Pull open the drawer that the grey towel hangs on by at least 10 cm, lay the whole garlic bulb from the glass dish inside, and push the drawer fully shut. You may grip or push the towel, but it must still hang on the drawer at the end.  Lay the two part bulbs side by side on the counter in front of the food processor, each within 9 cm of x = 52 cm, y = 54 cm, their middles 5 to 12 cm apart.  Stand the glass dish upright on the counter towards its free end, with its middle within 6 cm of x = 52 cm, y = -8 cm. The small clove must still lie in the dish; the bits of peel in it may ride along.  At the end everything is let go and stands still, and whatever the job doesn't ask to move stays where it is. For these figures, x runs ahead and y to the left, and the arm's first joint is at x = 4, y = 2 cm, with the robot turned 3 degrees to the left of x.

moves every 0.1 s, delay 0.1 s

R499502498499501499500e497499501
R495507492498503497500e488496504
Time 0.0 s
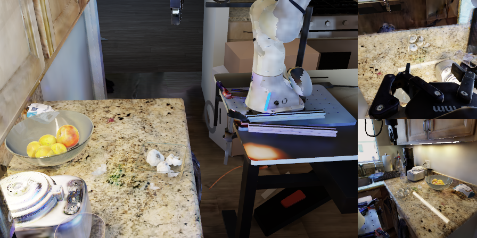C531 R500581512497598478495478403087e615514569

R491516483496507494500e475491508
R485528472494512491500e458486511
R481543461493517487500e440483510
R479559453494522484500e426483504
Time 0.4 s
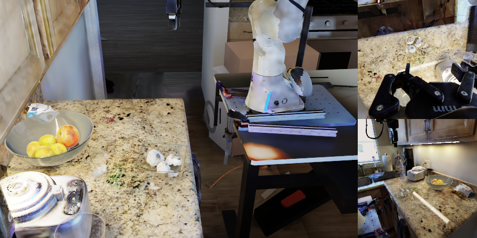C531 R497587507501597475485475404087e606511570

R480576448496526481500e415485492
R483590446500529480500e410490477
R487602449505532481500e411497461
R491610455510533483500e417505446
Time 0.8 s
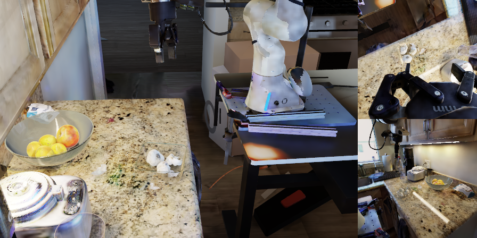C531 R493607494510595471461477411087e587508569

R494613464514534488500e429513433
R495610474517533493500e443520425
R494602483518532498500e457525422
R492590490518530503500e472528422
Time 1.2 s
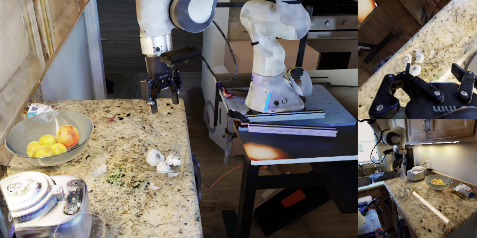C531 R493640485514597481433495426087e567511553

R487576496517527507500e487530424
R484561499515522510500e497529431
R483543501512517510500e502525445
R484526501508512508500e504518463
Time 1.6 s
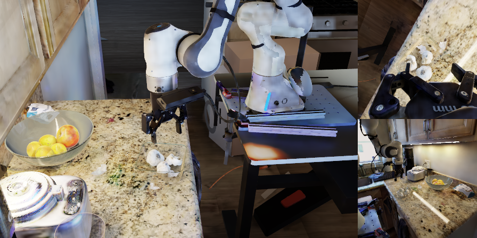C531 R493664484506600495417503444087e561518534

R486511500504508505500e503511479
R489502499501506503500
R492497498499504502500
R494496497499503501500
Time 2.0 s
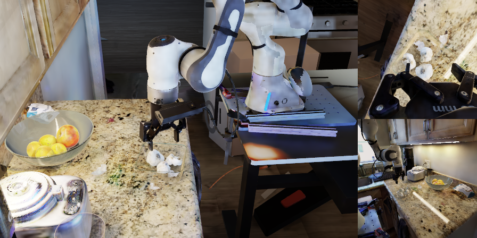C531 R490669485501600501414502449087e562522526

R497497497499503501500
R498497497
R499498498
hold
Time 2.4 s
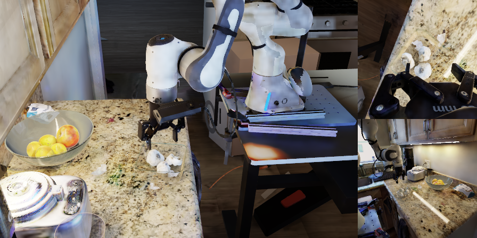C531 R489668485501600501413501451087e562522525

hold
hold
hold
R500515501500499500472
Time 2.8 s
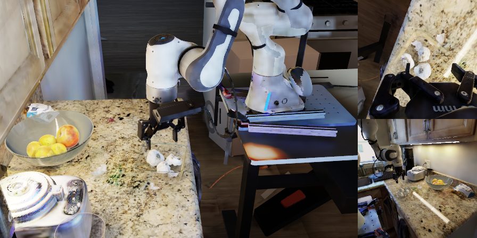C531 R489668485500600500412500452087e562522525

R501530502500498500472
R501544502500498500475
R500550504500497500485
R498545504501497500494
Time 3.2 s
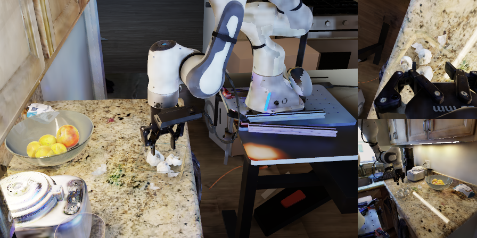C531 R490674484500600499412499453062e561525522

R496538502500497499500
R496531499500497499500
R496526497499497499500
R497522497499497499500
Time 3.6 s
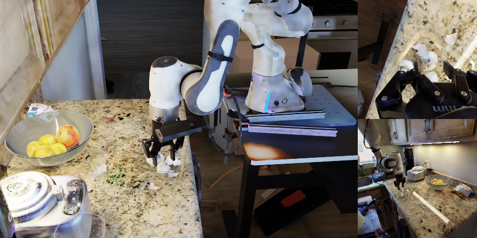C531 R490685486499600501412500453059e557531515

R498519497499497499500
R498514497499497499500
R498512498499498499500
R499512498498498499500
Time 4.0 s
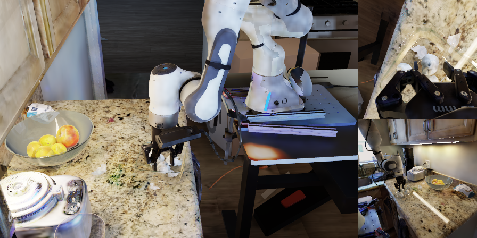C531 R489690486499600501412500452059e554534513

R499513498498498498500
R500514499499497498500
R499511499499497499500
R499509498499497499500
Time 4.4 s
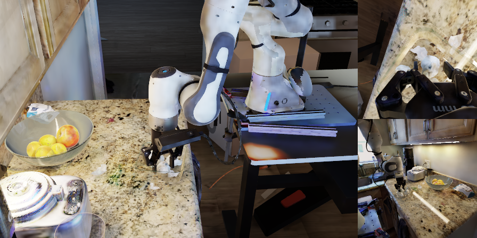C531 R489692486499600501412500452059e553536512

R500506498499497499500
R500505498498498499500
R500504498498498499500
R501503499498498498460
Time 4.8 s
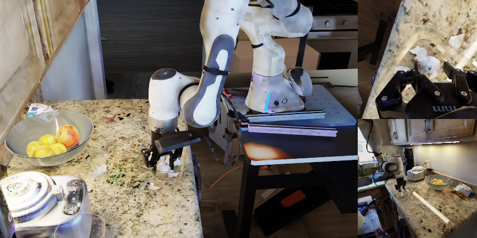C531 R489693485499600501412500452059e552537511

R500503500499498498460
R500502500499499499460
R500501499500499499460
R502501499500499500460
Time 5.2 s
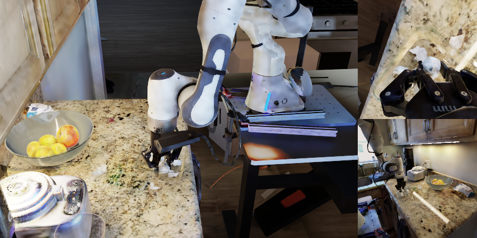C531 R489694485500600500413500451040e551537512

R502500499500500500460
R502500500500500500460
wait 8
R501482501
R501464501
R501447501
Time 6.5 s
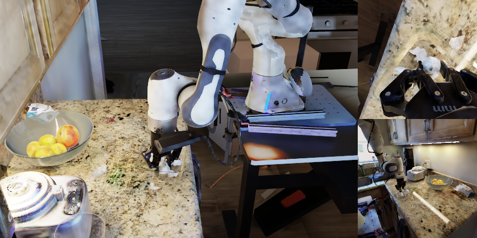C531 R489694485500600499413499450040e551536513

R504433502
R507432497500500497490
R508436494500500497490
R504454482501498497490
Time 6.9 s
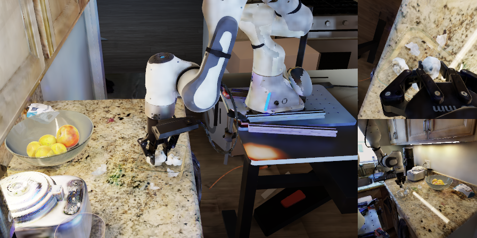C531 R486677482498600499414497448040e558529518

R500471472501496497490
R497484470502496497490
R490492465503495498490
R486497461503495499490
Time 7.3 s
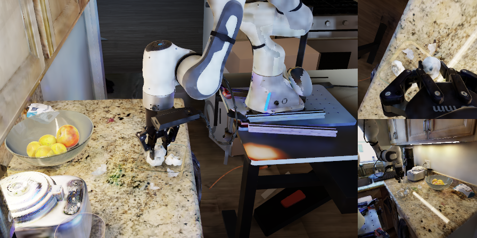C531 R486670475499600497417498445040e560526520

R484500459504494499490
R482502457504494499490
R480503456504494499490
R479503459504494500490
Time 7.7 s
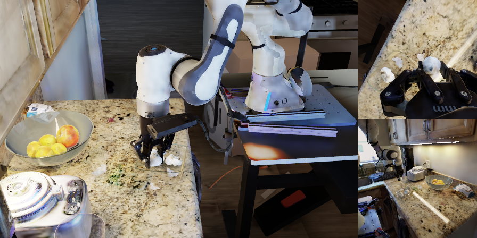C531 R483669460500600496421498439040e559531515

R478502459504493500490
R478502458504493499490
R478501459504493499490
R477501458504493499490
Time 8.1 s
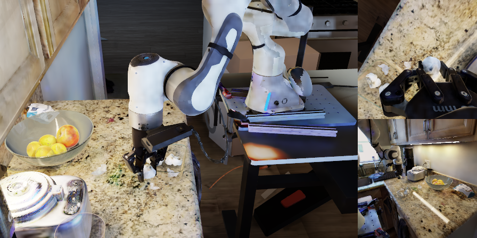C531 R479670449500600497425498434040e557537509

R477501457504493500490
R478502459504493500490
R478504458504492500490
R478505457504492500490
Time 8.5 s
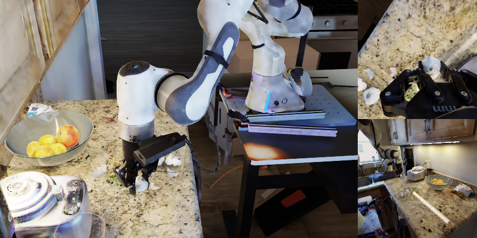C531 R475670435500600497429498430040e554545504

R479505463504493500490
R481518470504494500490
R483530478504495500490
R486539487504496500490
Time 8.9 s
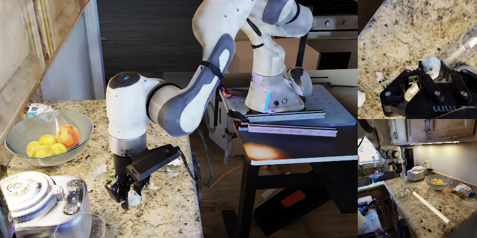C531 R471673424500600496433498426040e550554500

R489541494504497500490
R492537498504498500490
R493526498503498501490
R493519497
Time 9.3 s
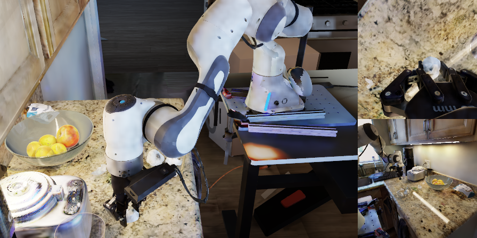C531 R470686423501600499435500424040e546565497

R493514496
R493511496
R493510497
R494509497
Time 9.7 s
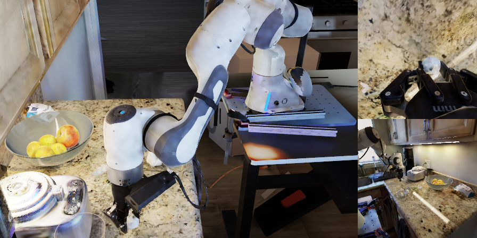C531 R470690423501600500435501424040e546569497

R494509497
R494509497
R494509497
R494506497
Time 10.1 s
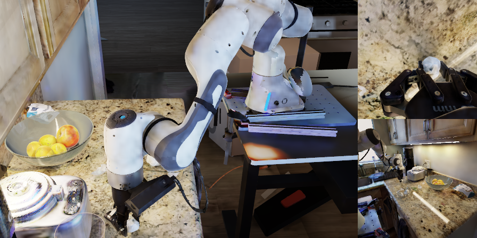C531 R469693423501600500435501424040e545571496

R494503497
R495501497500500501519
R495499497500500501519
R496499498500500500519
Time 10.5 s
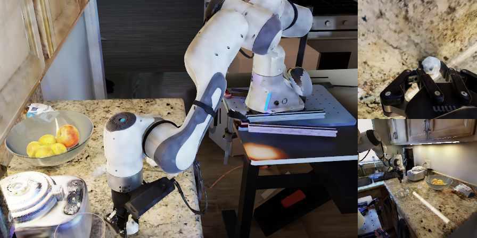C531 R469694422501600500436500424046e545573496

R497500499500500500512
hold
R500501502
R501501502
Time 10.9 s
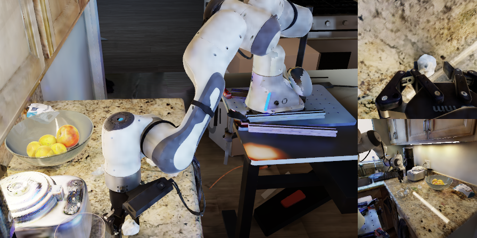C531 R468694422500600499435500424059e544573496

R502500502
R501499502
R501499502
R501499502
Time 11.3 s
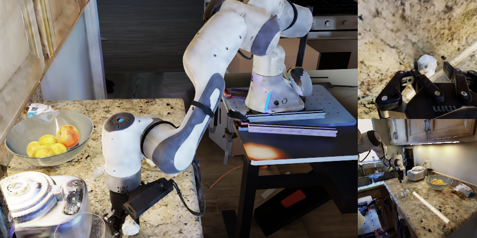C531 R468695422500600499436500423059e544573496

R501499501
R501499501
R501499501
R501499501
R501499501
R501499501
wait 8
R500480500
R500461501
R501444501
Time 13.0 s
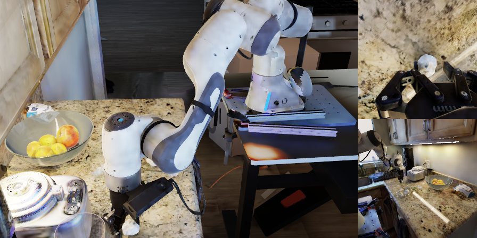C531 R468692421500600500436500423059e544571497

R502434504
R508441518502501500500
R515453531504501500500
R521473544505501500500
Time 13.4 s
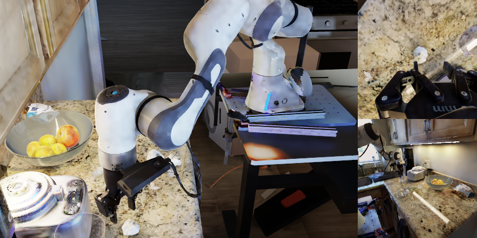C531 R466675421501600499436500423059e546562499

R525488551506501500500
R527496556506501500500
R520498542503500501500
R518498541502500501500
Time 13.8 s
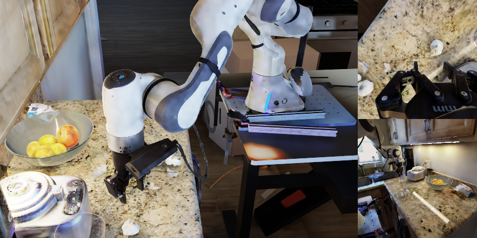C531 R472670433503600506435506425059e550551502

R517496542502499502500
R518496547503499502500
R514495536501498502500
R515495537501498502500
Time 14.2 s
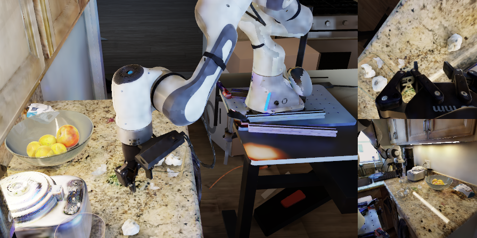C531 R477670445504599511434511426059e553544505

R515494540501498503500
R517495546502498503500
R513495535500498503500
R514494536500498502500
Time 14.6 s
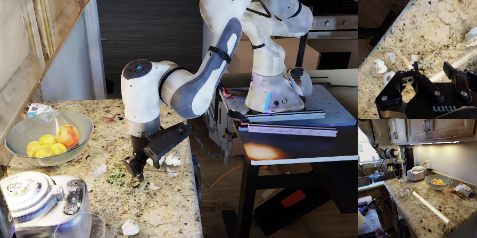C531 R482670455504599515434514426059e557538508

R515494538500499502500
R516493544501499502500
R512494534
R513493535500499502500
